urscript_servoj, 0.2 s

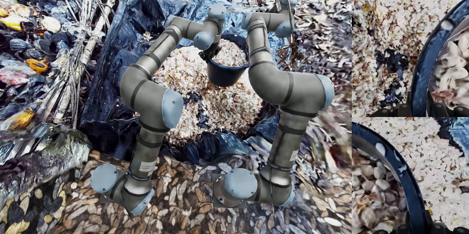R joints -96 -130 -52 -78 105 -30, 798 -426 347, 20 24 -95, 44 -89 -13, 19. L joints -116 -130 -50 -82 91 -53, 667 -179 341, 13 -3 -99, 45 -89 9, 21. Camera -150 -32 1099, 50 3 -87, 4 -100 -1
servoj([-1.6773, -2.2648, -0.9083, -1.3586, 1.8396, -0.5305]) # right
rq_move(198) # right
servoj([-2.0175, -2.2668, -0.8754, -1.4361, 1.5957, -0.9243]) # left
rq_move(195) # left

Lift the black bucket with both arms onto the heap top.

servoj([-1.6564, -2.2991, -0.8360, -1.3715, 1.8385, -0.4942]) # right
rq_move(255) # right
servoj([-1.9951, -2.3005, -0.8034, -1.4502, 1.5859, -0.8831]) # left
rq_move(255) # left
